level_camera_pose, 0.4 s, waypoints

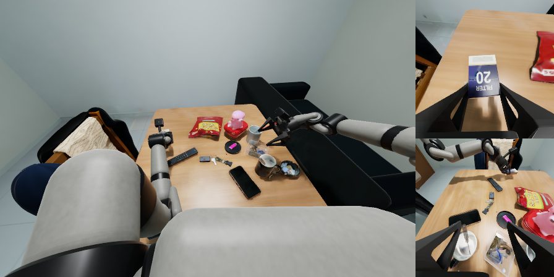R 254 419 422, -86 50 -11, -12 0 99, 88. L -259 555 551, -16 65 74, 98 0 21, 57. Base. Camera 615, 0 71 70, 100 1 0
R563605355414550489488500599088 L435639388484565574598500521057 B500500500

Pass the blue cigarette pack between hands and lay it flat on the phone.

R560606353414550490488499599090 L446633379513566574598500483016
